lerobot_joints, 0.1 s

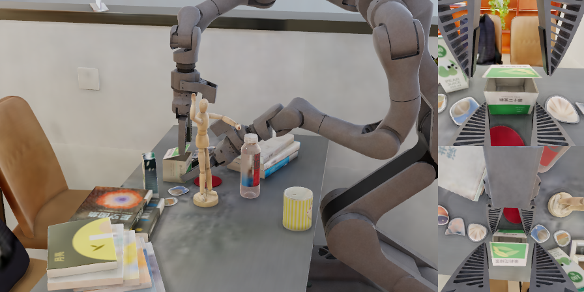R joints 50 -3 -129 -52 11 40 60, 558 -5 116, 4 -2 -100, 9 100 -1, 94. L joints 63 -4 28 -114 -5 47 24, 547 -5 25, 81 -11 -57, -13 -99 1, 88. Camera 363 1788 845, 5 -92 -38, -100 -5 0
{"right_j1.pos": 50.4, "right_j2.pos": -2.7, "right_j3.pos": -128.7, "right_j4.pos": -52.4, "right_j5.pos": 10.8, "right_j6.pos": 40.2, "right_j7.pos": 59.6, "right_grip.pos": 78, "left_j1.pos": 62.5, "left_j2.pos": -4.1, "left_j3.pos": 28.1, "left_j4.pos": -113.6, "left_j5.pos": -4.5, "left_j6.pos": 46.7, "left_j7.pos": 24.5, "left_grip.pos": 73}

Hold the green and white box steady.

{"right_j1.pos": 50.4, "right_j2.pos": -3.0, "right_j3.pos": -129.0, "right_j4.pos": -53.8, "right_j5.pos": 10.7, "right_j6.pos": 38.6, "right_j7.pos": 59.1, "right_grip.pos": 80, "left_j1.pos": 62.5, "left_j2.pos": -4.1, "left_j3.pos": 28.1, "left_j4.pos": -113.6, "left_j5.pos": -4.5, "left_j6.pos": 46.7, "left_j7.pos": 24.5, "left_grip.pos": 71}
